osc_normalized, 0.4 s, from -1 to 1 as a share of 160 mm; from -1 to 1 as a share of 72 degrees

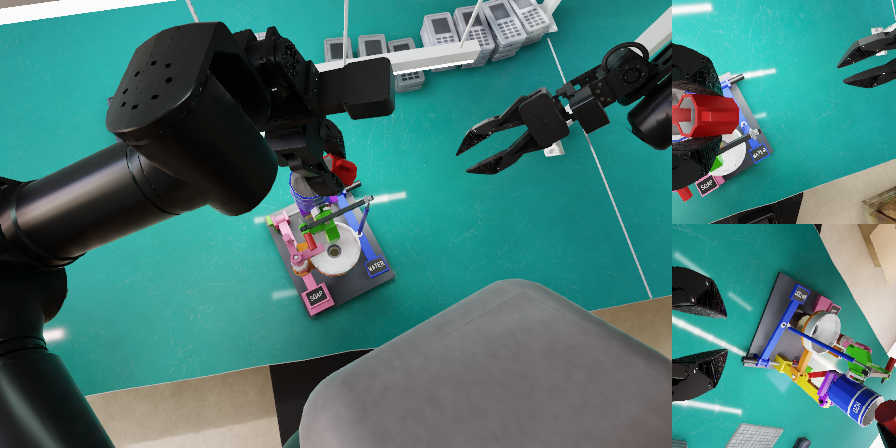R 414 -246 221, -8 73 -68, 83 43 37, 32. L 391 -2 331, -9 -37 -92, -96 27 -2, 38. Camera 168 51 861, 27 -6 -96, -21 -98 0

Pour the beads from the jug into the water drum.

[0.000, 0.000, 0.000, 0.000, 0.000, 0.000, 0.31, 0.002, 0.011, -0.023, -0.102, 0.031, 0.000, 1.00]
